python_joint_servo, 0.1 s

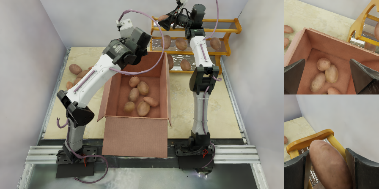R joints -2 144 146 1 -56 2, 652 -187 313, 59 81 2, 81 -59 1, 61. L joints -49 120 139 -63 -48 -45, 410 1 321, 87 12 -47, 21 -97 14, 84. Camera -122 -17 859, 48 -4 -88, -6 -100 1
right.servo_j([-0.042, 2.515, 2.548, 0.021, -0.983, 0.031])
right.gripper.move(0.061)
left.servo_j([-0.863, 2.100, 2.430, -1.098, -0.843, -0.785])
left.gripper.move(0.084)

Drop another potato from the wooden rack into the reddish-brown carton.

right.servo_j([-0.039, 2.390, 2.473, -0.064, -0.898, 0.017])
right.gripper.move(0.020)
left.servo_j([-0.695, 2.139, 2.525, -1.277, -0.810, -0.875])
left.gripper.move(0.085)
